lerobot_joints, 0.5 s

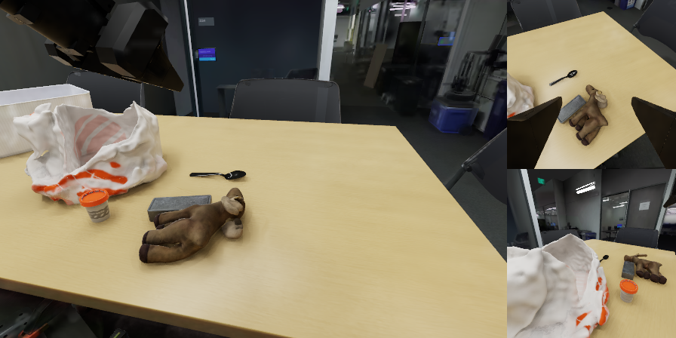R joints 0 81 99 -59 2 3, 373 -6 289, 75 -3 -66, -5 -100 -1, 86. Camera 170 -320 339, 71 54 -45, 60 -80 -2
{"j1.pos": 0.2, "j2.pos": 80.8, "j3.pos": 98.9, "j4.pos": -59.0, "j5.pos": 2.2, "j6.pos": 2.6, "grip.pos": 100}

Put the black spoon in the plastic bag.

{"j1.pos": 9.8, "j2.pos": 107.1, "j3.pos": 111.6, "j4.pos": -50.8, "j5.pos": 10.7, "j6.pos": 20.4, "grip.pos": 100}
